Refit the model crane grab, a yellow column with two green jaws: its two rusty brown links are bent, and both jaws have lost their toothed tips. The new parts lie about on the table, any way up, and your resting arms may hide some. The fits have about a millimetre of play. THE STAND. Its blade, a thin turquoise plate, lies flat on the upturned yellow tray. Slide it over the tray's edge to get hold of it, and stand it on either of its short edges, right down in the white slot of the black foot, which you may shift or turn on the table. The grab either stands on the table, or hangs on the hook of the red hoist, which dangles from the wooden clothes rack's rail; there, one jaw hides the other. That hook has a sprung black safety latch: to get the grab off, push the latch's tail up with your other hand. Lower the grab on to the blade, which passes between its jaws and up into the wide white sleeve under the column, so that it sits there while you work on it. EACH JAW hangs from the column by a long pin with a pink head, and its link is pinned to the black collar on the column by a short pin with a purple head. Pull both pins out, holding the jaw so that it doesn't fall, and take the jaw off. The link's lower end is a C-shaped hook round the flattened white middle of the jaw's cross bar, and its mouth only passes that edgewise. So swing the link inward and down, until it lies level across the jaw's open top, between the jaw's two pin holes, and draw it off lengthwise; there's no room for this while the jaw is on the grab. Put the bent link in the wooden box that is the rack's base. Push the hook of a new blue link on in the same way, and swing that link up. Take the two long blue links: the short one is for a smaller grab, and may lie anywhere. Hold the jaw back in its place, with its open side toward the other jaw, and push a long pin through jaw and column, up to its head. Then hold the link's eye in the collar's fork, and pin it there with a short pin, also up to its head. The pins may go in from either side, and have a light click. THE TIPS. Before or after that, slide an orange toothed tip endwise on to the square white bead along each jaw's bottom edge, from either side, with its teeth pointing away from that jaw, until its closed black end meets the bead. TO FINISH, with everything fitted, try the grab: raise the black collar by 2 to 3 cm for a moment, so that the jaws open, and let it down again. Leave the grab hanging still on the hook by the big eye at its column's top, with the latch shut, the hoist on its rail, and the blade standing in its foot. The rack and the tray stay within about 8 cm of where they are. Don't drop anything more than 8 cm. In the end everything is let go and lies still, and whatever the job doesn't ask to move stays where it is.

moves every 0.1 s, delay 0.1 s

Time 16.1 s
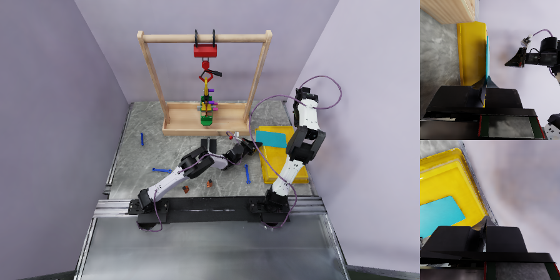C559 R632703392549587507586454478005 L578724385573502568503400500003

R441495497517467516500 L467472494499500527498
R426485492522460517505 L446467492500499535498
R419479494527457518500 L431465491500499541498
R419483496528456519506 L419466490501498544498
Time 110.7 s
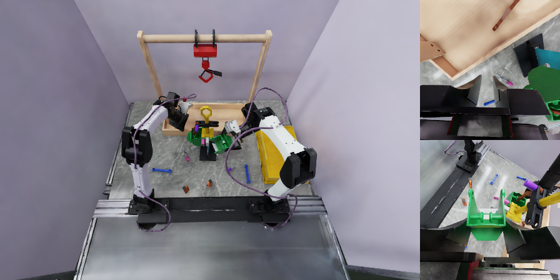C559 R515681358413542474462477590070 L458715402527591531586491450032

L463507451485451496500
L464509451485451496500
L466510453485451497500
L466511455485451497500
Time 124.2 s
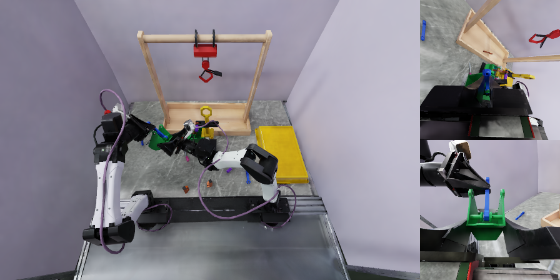C559 R446671358411471536520547586070 L437659368521548585566429524012

L503502498
L502502499
L501502499
L501503499
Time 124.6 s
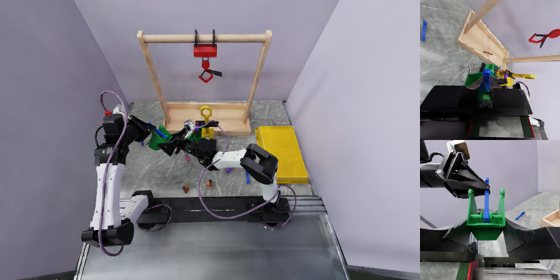C559 R446671358411471536520547586070 L438659367519547586567429524012

L501503500
L501503500
L501503500
L501503500
L501503500
L501503500
L501503500
L501502499
L501502499
L501502499
L501502500
L501502499
L501502499
L501502499
L501502499
L501502499
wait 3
L498502500499502508490
L495502501500503516490
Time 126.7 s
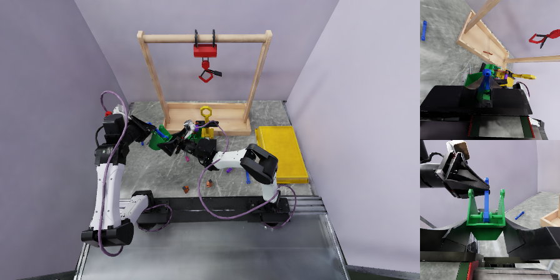C559 R446671358411471537520547586070 L438659367519547586567429524012

L500497503502507524490
R500496500 L503490502504511530490
R500494500 L506486502505513533490
R500493499 L507486501505513533490
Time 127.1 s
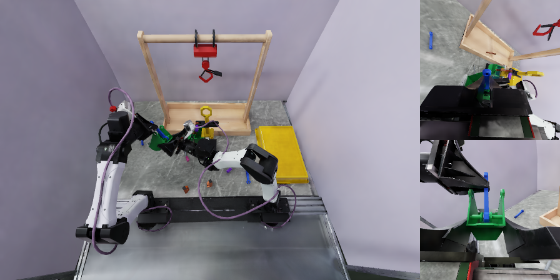C559 R446673358411473537521548585070 L440658368518548586580442516012

R500493499 L507488500506513533490
R500494499 L507489500506512533490
R499494498 L507489500506512533490
R499494498 L507488500506512533490
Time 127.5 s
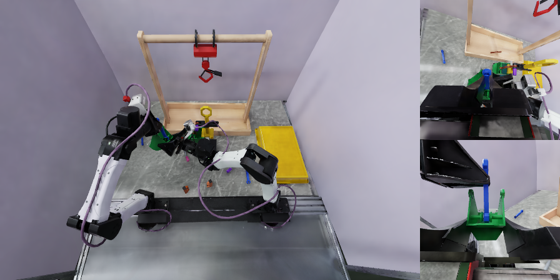C559 R446673359411473537521548585070 L446655369518548586594467499012

R499495499 L508490499506512531490
R499495499 L509491498507512531490
R499496499 L511493497507512529490
R499497499 L514494496507513527490
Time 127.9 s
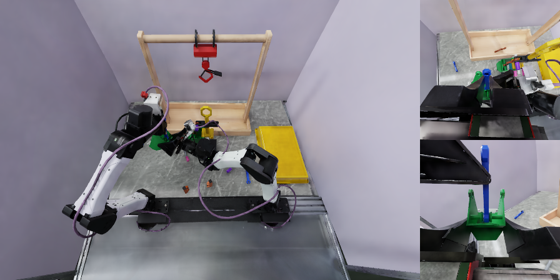C559 R446672358411472537521547586070 L453653368518549586598495482012

R499497499 L515496495506513525490
R499497500 L516498495505513523490
R499497500 L512498496504510518490
R499498500 L509497497503507513490
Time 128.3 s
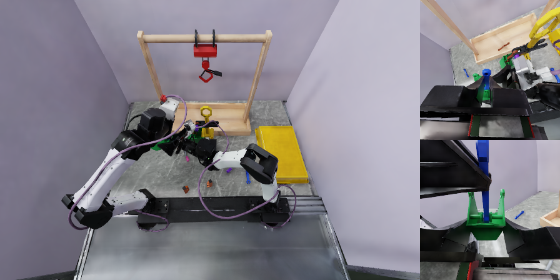C559 R446672358411472536520547586070 L458654366518548586592522468012

R500498500 L505496499502504506490
R500498500 L502495500501502503490
R500498501 L501494501
R500498501 L500495501
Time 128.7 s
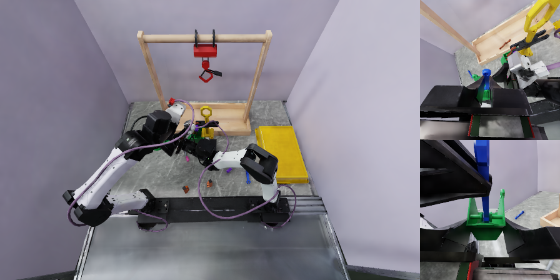C559 R446672358411472536520547586070 L460654366518549585588530464012

R500498501 L500494501
R500498501 L500494501
R500498501 L500495501
L500495501
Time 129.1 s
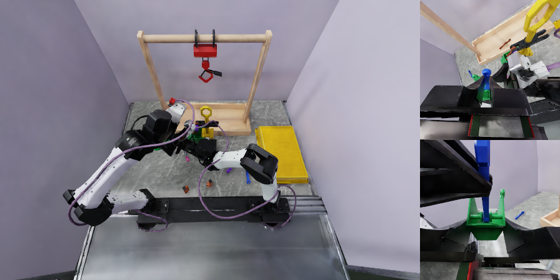C559 R446671358411472536520547586070 L460654366518549585588531463012

L500497501
L500498501
R500502501
R500503500
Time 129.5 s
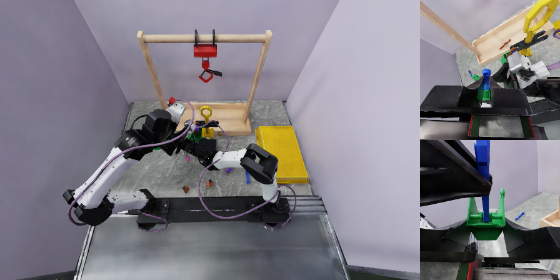C559 R446671358412471536520547586070 L460653366519549585588531463012

R500502500
R500502501
R500502500
R500502500
R500502500
R500502500
R500502501
R500502500
R500502500
R500502500
R500502500
R500502500
R500502500
R499502500 L501499500500500499520
R499502500 L501499500500500499520
R500502500 L501499500500500499518
R500505501 L496498501
R501507503 L494497501502497501500
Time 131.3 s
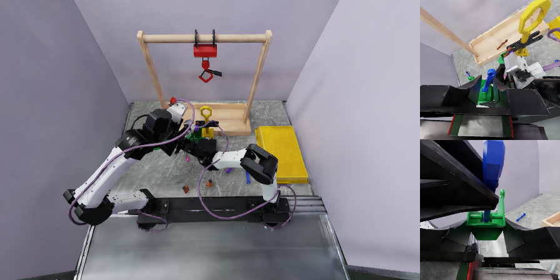C559 R446669357412469536519547587070 L462654365522550584587529460030

R501507503 L494497501502497501500
R501507503 L495498500502497501500
R501507502 L491500499500496502500
R500507501 L487503498499494504500
R500507500 L486499489499495503500
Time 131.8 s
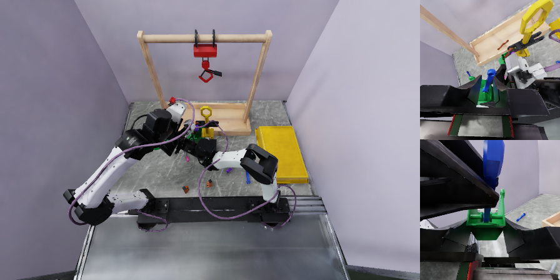C559 R446669357412469536519547587070 L462653366521549585588529462030

R500507500 L486495480498496503500
R500506500 L494490472499500499500
R500506500 L502483467500504495500
R501504500 L509502465498508497500
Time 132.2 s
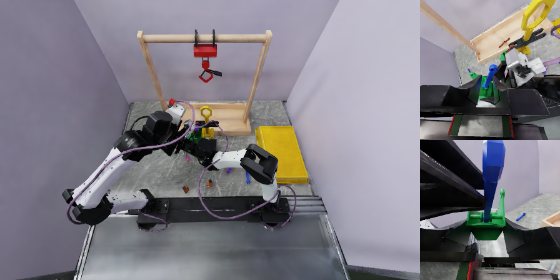C559 R446670357412470536519547586070 L461652362519550585588529463030

R501501500500500500490 L514523465494510500500
R508500496 L508529475493507504500
R515499492500501502490 L503528486493504505500
R531502480500501501490 L504522491493503504500
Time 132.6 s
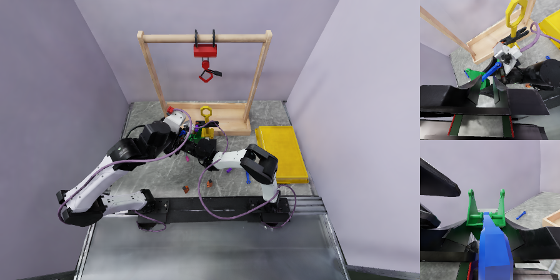C559 R446671357411471535519547587070 L464651354527547584587527458030

R545503468500500501490 L503518494494503504500
R555511457498497498490 L502515494495502504500
R557516450496494496490 L501514495495502504500
R557520452493491491490 L500513495496502504500
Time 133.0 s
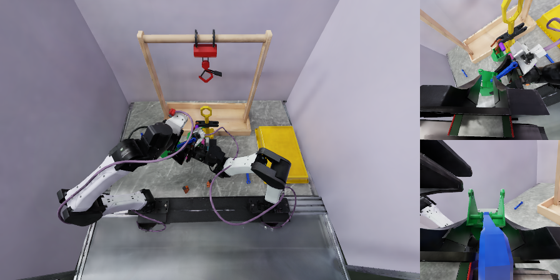C559 R460678348409478535521548585070 L465654353528550582586526455030

R557525457490488487490 L500509497497501503500
R559522467487485484490 L505502498499502498500
R560522473485483482490 L510495500500503494500
R562516489485484481490 L525513491497509493505
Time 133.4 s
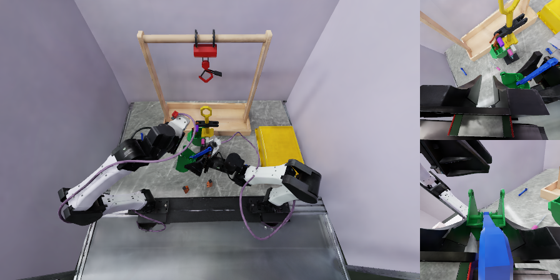C559 R476679335405486528517551584070 L465658352527554580584527453030

R562512495484484481490 L538532483494514492505
R558516502485485481490 L549549475492519493506
R554519506485486482490 L553551472492521491500
R547523513488487485490 L555544473493521488500
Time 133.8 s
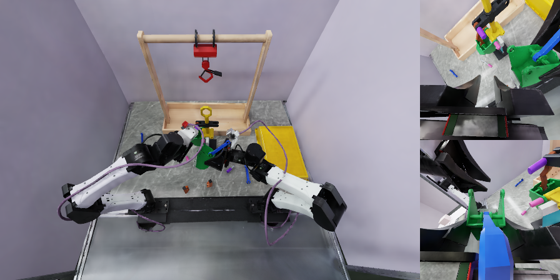C559 R500676339403500522518556581070 L474672346538562569576522439036

R543528519492489487490 L557540474493521486500
R537542522491492488490 L558539474493520486505
R532553525489494489490 L559540474493520487505
R525553520489494491490 L552546476493518491505
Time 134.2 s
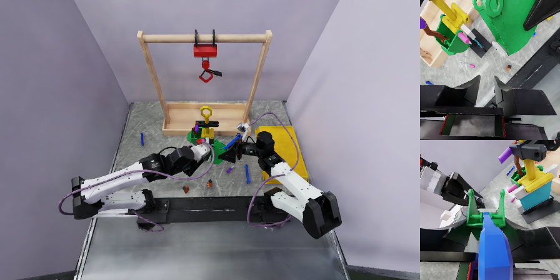C559 R513681347403511521524560576070 L485689337551567554564513424037

R521548516491494493490 L544549478493516495500
R514533508495493496490 L537540483494513495500
R508522503497493498490 L535530486495511494500
R503511500499493500490 L530515491497508492500
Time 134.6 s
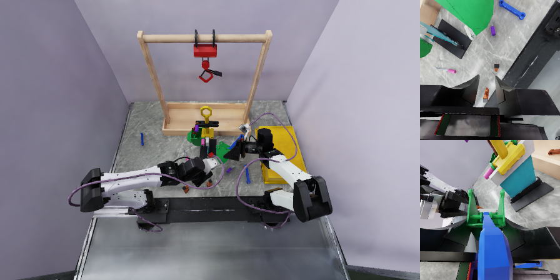C559 R521698354405523520530566569070 L495711328556574537550504414042

R501504498499494501490 L526505495499507492500
R500501498499495501490 L520497498501504492500
R500500498498495501490 L516493501502503493500
R500500498498495501490 L512493502502502494500
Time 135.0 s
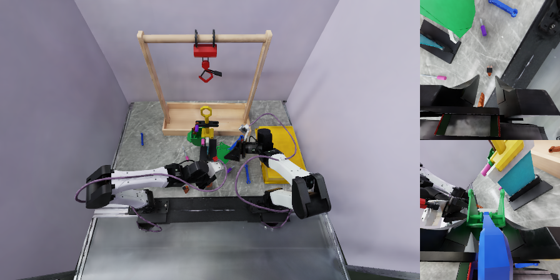C559 R522700354405524518530565570070 L500715326560574531546500411042

R500500499497496501490 L509494502501501495500
R500500499497496501490 L507494502501501496500
R500501498498498501490 L506495502501501496500
R500501498 L506495503501501497500
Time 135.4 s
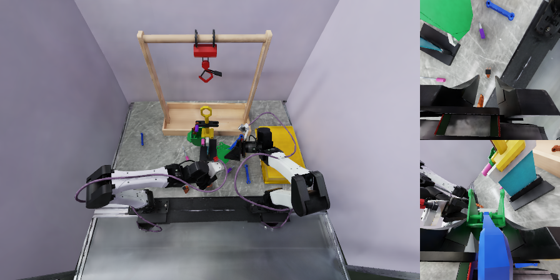C559 R522699355404524515527566570070 L502715326562573530545499411042

L504496502
L503497501
L501498501
hold
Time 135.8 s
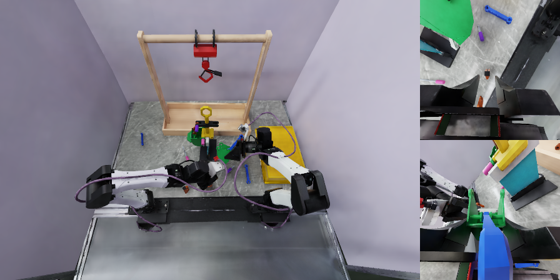C559 R522699354404523514526566570070 L503714326564571530544498410042

hold
hold
L501506501501498499500
L502513502501497498500
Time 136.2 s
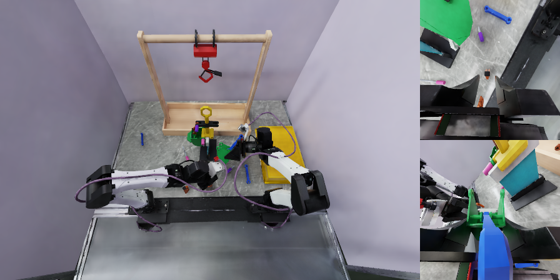C559 R522699354404523514526566570070 L503714326564571530543499410042

L501519502501497499500
R500502499 L499522502500496500500
R500502499 L500517502501496499500
R500502498 L501510503501496498500
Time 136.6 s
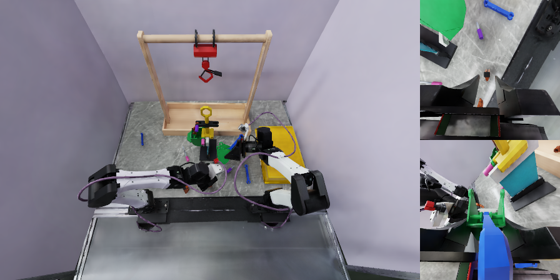C559 R522699354404523514526565571070 L503719326564571530544499410042

R500502499 L501508503501496498500
R500502499 L500507503501497499500
L499509502501497500500
L497511502500497501500
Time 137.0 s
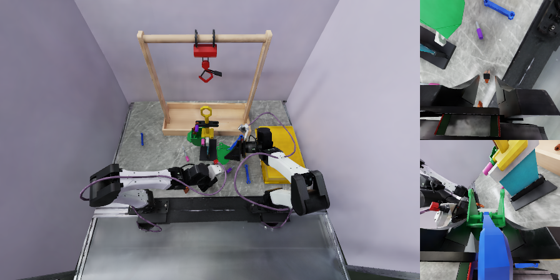C559 R522699354404523514526566570070 L503722326564570531544499410042

L497510502500497501500
L498508502500497501500
L498505501500497500500
L498503502500497500500
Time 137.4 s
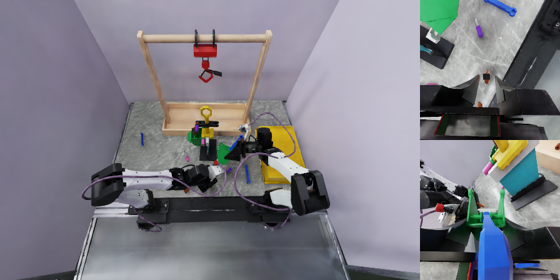C559 R522700354404523514526566570070 L503724326564571530544499410042

L498503501500497500500
L497502501500497500500
L497502501500497500500
L497502501500497500500
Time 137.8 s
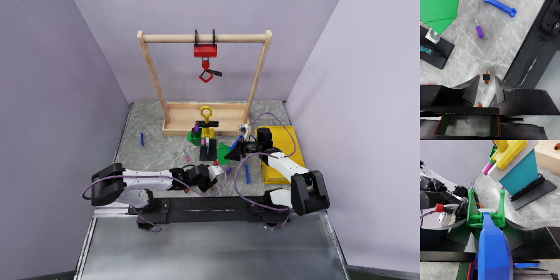C559 R522700354404523515527566570070 L503724326564570531544499410042

L498501501
hold
hold
hold
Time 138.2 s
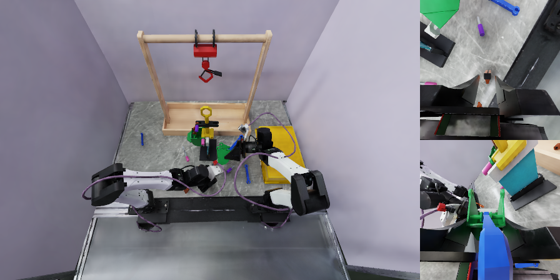C559 R522700354404523515527566570070 L502725326563571532546499411042

hold
R498499498496498500490 L501499500500500500460
R495500496491497500490 L500499500500500500460
R496499497492497500490 L496502499500500503471
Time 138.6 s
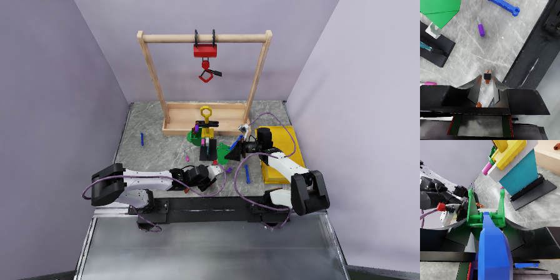C559 R522700354404523515527567570070 L502725326563571532547499412023

R496499498493498500490 L492506497499500505485
R497497500495498500490 L490498498499501506485
R497495501497498501490 L488490498500501507485
R497494502498498501490 L490473500505504507490
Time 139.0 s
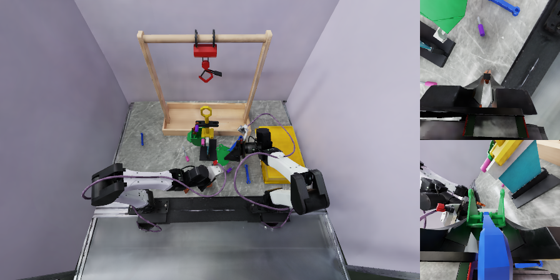C559 R522701353404525513527570566070 L502725326562571533547500412017

R497494502 L494457503510507506490
R497495502 L504440500519517502490
R498496500 L508432496525524499490
R499498498 L506438492529530500490
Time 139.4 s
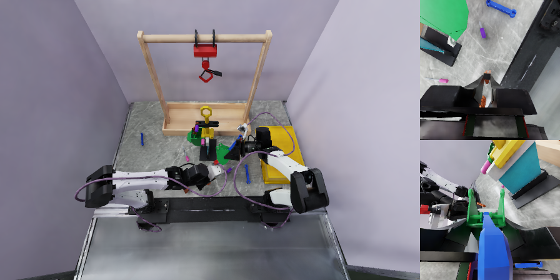C559 R521700354404525513527570566070 L501714325563570534540508409017

R500499498 L504444492532533502490
L503451496534534503490
L504454499536535503490
L504456503534533501490
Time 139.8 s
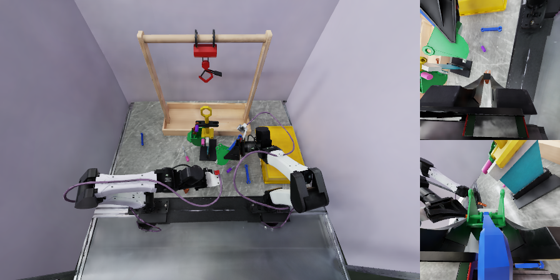C559 R521700354404524511525571565070 L503700322573560531512534407017

L504457504532531500490
L505460506529527499490
L506463509527524498490
L507475512520518498490
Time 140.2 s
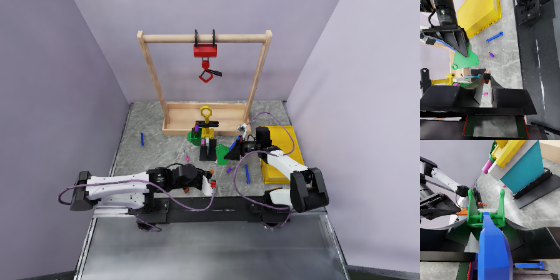C559 R521700353403524511525571565070 L502692323580554527488559420017

L508485513514513498490
L509488508509509498490
L509491503505507497490
L508494499503506498490
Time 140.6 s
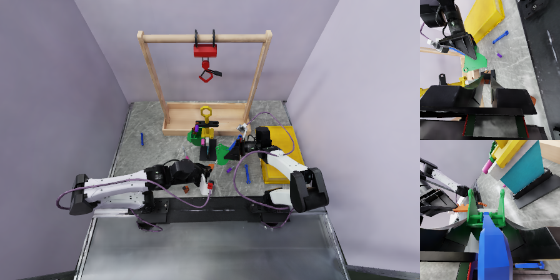C559 R521700353403524511525571565070 L502689327582550527481568430017

L507495499502505498490
L506496500501504498490
L505496500501503499490
L504497500
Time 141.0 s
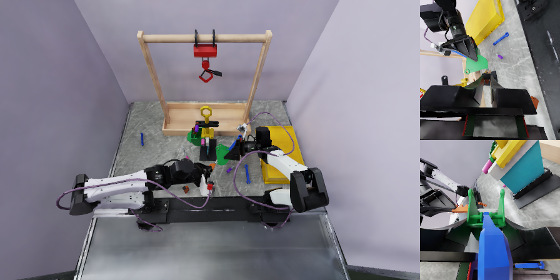C559 R521700353403524511525571565070 L503688327583549525480570431017

L503497500
L502497500
L502496500
L501496500
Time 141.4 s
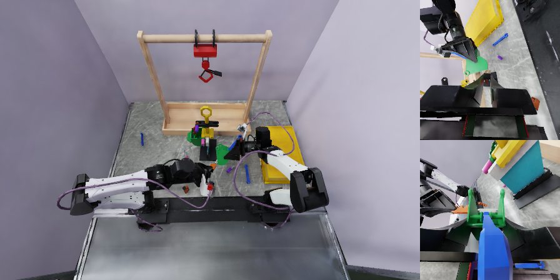C559 R521700353403524511525571565070 L504688327584549524478570432017

L501496500
L500497500
L500497500
L500497500
L500497500
L500497500
L500497501
L500498501
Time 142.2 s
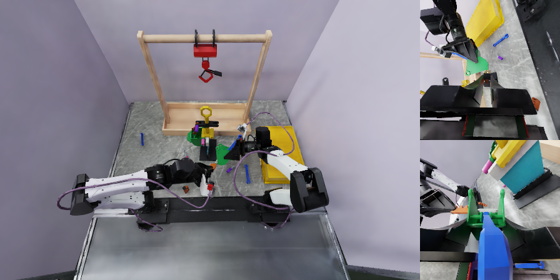C559 R521700353403524511525571565070 L504688327584549524478570432017

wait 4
L500502501
L500504503501500499490
L500505504
L500507505
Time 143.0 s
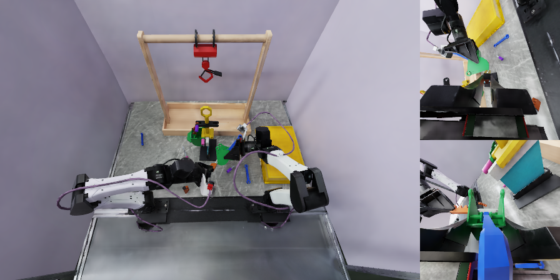C559 R521700353403524511525571565070 L505687327584548524479570432017

L500510505
L500513505501501500490
L499516504
L499519503
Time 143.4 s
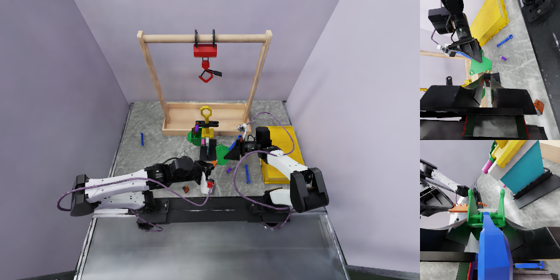C559 R521700353403524511525571565070 L505686329585546526482572433017

L499517501
L500515499
L500513498
L500513498
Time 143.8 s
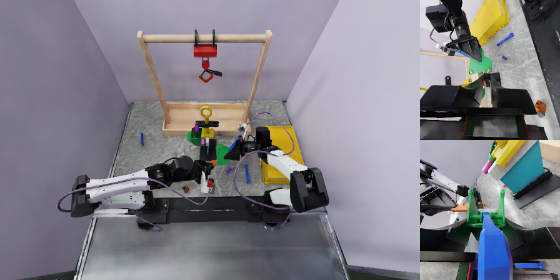C559 R521700353403524511525571565070 L505687331585545526482572433017

L499513498
L499514498
L499512498
L500507498
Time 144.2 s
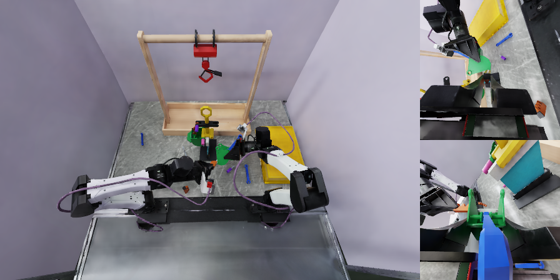C559 R521700353403524511525571565070 L505689330585546525481572433017

L501503500
L501501502
L501502503
L501503503
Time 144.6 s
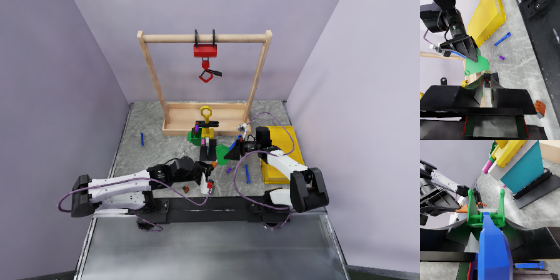C559 R521700353403524511525571565070 L505691330585547524480572433017

L501504503
L501504503
L501503503
L501501501
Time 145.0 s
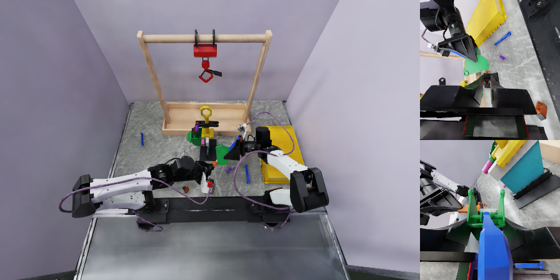C559 R521700353403524511525571566070 L505692331585547525480572433017

hold
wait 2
L502501502501500499490
L505503504501501498490
L505505507
